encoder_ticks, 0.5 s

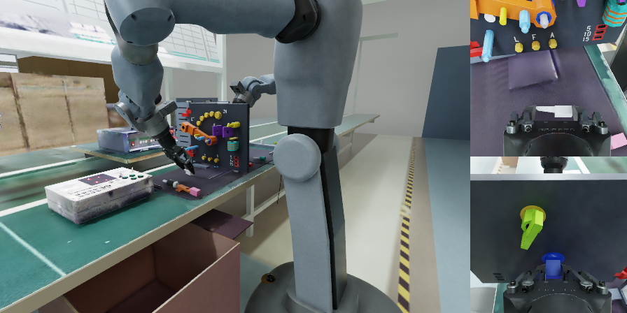R joints 1 39 -55 116 48 -33 -24, 350 47 141, 4 71 -70, 100 -7 -1, 24. L joints -4 -19 61 -98 -25 1 57, 360 214 51, -8 -55 -83, -98 18 -3, 60. Camera -273 801 309, 57 -79 -24, -81 -59 0
2064,2487,1427,3369,2595,1677,1772,24,2000,1835,2746,932,1768,2063,2699,60

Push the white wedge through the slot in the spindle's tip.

2064,2487,1427,3369,2595,1677,1772,0,1951,1968,2742,762,1914,2157,2718,18
